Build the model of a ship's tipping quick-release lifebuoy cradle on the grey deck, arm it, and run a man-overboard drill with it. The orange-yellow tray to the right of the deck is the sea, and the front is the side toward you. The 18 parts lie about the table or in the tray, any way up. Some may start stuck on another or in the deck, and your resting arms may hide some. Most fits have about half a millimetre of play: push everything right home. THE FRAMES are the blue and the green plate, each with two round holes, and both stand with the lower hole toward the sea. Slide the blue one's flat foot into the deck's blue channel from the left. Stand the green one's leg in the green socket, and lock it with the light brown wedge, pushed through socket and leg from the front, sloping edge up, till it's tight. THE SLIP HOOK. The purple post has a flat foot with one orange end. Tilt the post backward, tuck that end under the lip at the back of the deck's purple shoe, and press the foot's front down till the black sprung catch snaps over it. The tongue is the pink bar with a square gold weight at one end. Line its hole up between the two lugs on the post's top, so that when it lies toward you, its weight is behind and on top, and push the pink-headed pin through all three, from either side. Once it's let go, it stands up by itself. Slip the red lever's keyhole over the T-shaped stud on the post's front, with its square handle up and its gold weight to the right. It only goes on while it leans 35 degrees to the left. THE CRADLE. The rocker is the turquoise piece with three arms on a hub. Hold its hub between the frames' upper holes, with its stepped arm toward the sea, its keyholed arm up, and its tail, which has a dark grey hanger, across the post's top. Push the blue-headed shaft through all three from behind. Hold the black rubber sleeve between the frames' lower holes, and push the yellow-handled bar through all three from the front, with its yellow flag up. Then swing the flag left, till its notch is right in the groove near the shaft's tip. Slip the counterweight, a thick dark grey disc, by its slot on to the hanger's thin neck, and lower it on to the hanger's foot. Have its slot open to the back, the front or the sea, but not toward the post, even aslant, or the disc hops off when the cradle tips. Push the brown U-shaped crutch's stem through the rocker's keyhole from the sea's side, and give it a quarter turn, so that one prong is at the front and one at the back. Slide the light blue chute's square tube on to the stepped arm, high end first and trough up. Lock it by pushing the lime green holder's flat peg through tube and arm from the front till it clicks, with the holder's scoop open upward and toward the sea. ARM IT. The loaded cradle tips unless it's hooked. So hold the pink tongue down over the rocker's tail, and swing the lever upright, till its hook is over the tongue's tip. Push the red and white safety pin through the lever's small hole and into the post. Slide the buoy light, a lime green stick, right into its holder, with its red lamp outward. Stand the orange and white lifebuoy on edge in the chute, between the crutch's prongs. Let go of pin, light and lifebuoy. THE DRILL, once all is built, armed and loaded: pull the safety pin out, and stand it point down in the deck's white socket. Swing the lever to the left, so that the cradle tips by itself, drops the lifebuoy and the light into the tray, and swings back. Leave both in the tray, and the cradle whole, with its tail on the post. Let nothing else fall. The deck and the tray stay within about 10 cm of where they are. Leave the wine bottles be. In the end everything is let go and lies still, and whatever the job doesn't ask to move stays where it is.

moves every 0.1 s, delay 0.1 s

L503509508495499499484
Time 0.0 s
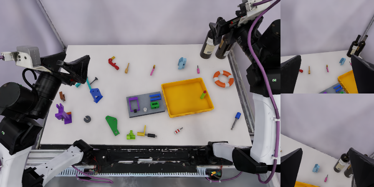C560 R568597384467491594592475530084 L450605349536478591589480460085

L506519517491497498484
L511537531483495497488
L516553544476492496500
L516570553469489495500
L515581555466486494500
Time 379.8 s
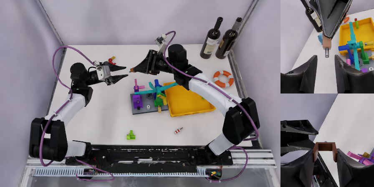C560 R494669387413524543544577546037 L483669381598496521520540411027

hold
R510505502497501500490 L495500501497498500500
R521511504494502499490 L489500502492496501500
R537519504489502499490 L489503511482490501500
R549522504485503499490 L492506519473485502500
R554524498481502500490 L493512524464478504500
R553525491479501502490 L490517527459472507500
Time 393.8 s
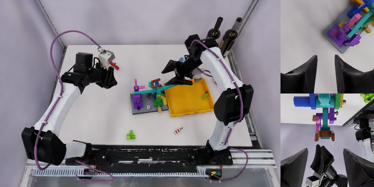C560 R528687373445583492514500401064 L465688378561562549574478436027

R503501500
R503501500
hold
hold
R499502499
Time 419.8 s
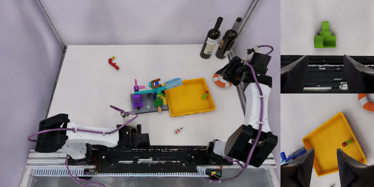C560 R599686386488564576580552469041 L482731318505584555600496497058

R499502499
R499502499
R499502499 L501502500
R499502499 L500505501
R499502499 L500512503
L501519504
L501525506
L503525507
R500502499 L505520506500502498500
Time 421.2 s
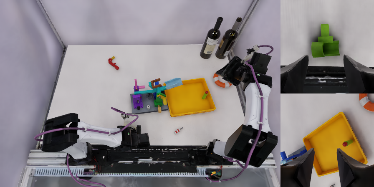C560 R598686386487564576580552470041 L482740320504583555600497498058

L501502501
L501502501
hold
hold
hold
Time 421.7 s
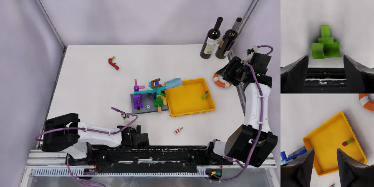C560 R598687386487564576580552469041 L481740321504583555600497497058

hold
hold
hold
L500500499499500500460
L500500499499500500460
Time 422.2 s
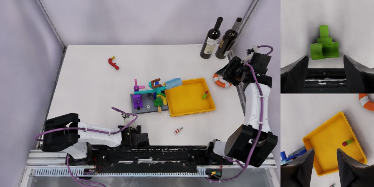C560 R598687386487564576580552469041 L482741321505583555600497496048

L500500499499500500460
L500500499499500500460
L500500499499500500460
L500500499499500500460
hold
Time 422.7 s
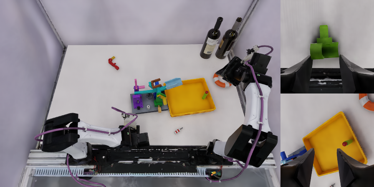C560 R598687386487564576580552469041 L482741321505584554600496497043

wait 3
L503488501
L504477502500500499490
L514457510501500497490
L525440518503500494490
L537428530504499492490
L539425537505500492490
L536427543506500494490
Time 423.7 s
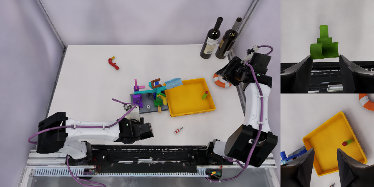C560 R598687386487564576580552469041 L493721328513582556599485499043

L533431545507500495490
L535440544508500495490
L540446543509499494490
L552461537510498493490
L562473533510497491490
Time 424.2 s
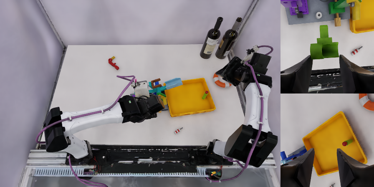C560 R598687386487564575580552469041 L509698344522575562596473499043

L569492524510496490490
L573502519510494488490
L572504516511493486490
L572501515511493484490
L556495520510493484490
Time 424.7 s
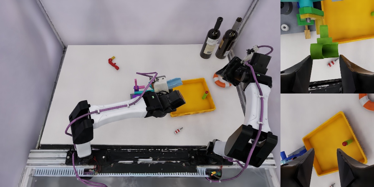C560 R598687386487564575580552469041 L532704350524571566595468500043

L541489524509493486490
L525484527508494488490
L516482528507495490490
L510483527507495492490
L507485523506496494490
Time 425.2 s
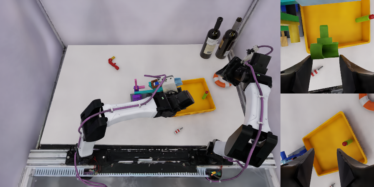C560 R598687386487564575580552469041 L539705356528566570591459502043

L508487515505498496490
L510488509505499496490
L510488508505499496490
L510488508504498496490
L509489508504498496490
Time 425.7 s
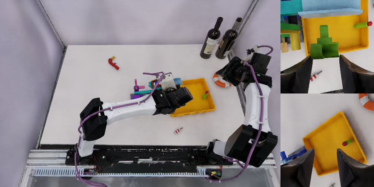C560 R598687386487564575580552469041 L540704358528565570591459502043

L508490507504498497490
L504494505503498498490
L501497504
L500499502
hold
